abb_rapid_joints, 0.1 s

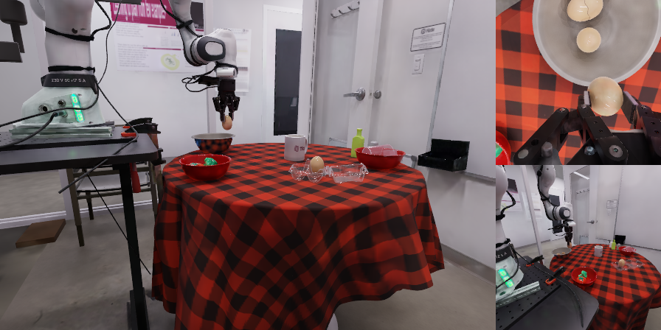R joints 25 29 -9 -127 10 157 76, 525 149 154, 0 2 -100, 93 38 1, 42. Camera 128 -961 248, 39 89 -24, 91 -41 0
MoveAbsJ [24.6,29.5,-8.5,-127.2,10.3,156.8,76.3], vmax, fine, tool0;
g_MoveTo 42.4;

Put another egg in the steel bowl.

MoveAbsJ [29.9,27.7,-8.5,-128.7,8.0,156.3,79.5], vmax, fine, tool0;
g_MoveTo 2.4;
